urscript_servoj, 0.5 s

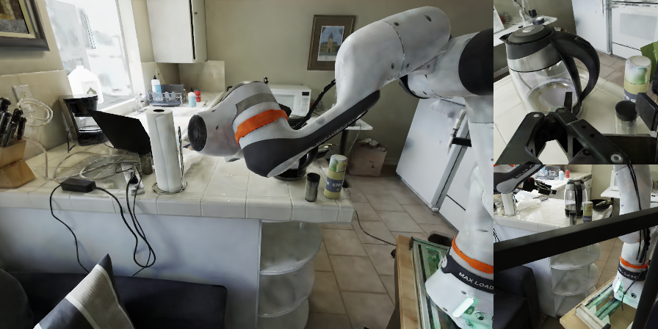R joints 5 25 31 -92 -60 57 -35, 520 37 802, -20 -93 -32, -95 26 -17, 70. Camera 294 680 1045, 45 -79 -42, -87 -50 1
servoj([0.0787, 0.4395, 0.5344, -1.6088, -1.0544, 0.9983, -0.6050])
rq_move(49)

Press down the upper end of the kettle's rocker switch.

servoj([0.1559, 0.5996, 0.5420, -1.3839, -1.0295, 0.8573, -0.7284])
rq_move(0)
